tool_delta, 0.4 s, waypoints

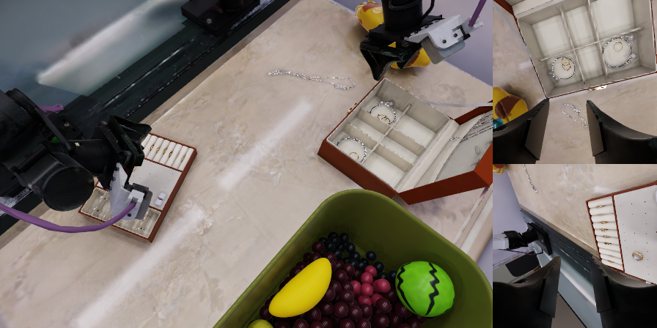R -183 497 295, 64 64 43, -46 76 -45, 39. L 276 467 436, 35 85 -40, -86 12 -49, 50. Camera 622, 0 89 45, 100 0 0

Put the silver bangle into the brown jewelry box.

R500500500500500500501 L497500503500499500501
